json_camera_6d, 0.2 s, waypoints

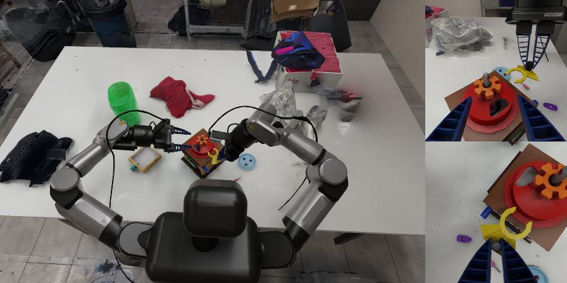R 32 67 999, -48 47 74, 12 -80 58, 12. L -103 -5 1012, 95 9 31, 11 82 -57, 61. Camera 1051, 0 -55 -83
{"right": {"position": [0.032, 0.067, 0.999], "rotation": [-0.869, -0.366, -0.332, 0.115, -0.804, 0.584], "gripper": 0.012}, "left": {"position": [-0.103, -0.005, 1.012], "rotation": [0.302, -0.572, -0.763, 0.109, 0.815, -0.569], "gripper": 0.061}}

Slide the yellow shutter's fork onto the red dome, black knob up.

{"right": {"position": [0.029, 0.057, 1.000], "rotation": [-0.871, -0.348, -0.346, 0.099, -0.816, 0.570], "gripper": 0.000}, "left": {"position": [-0.106, -0.003, 1.012], "rotation": [0.284, -0.579, -0.764, 0.120, 0.812, -0.571], "gripper": 0.062}}
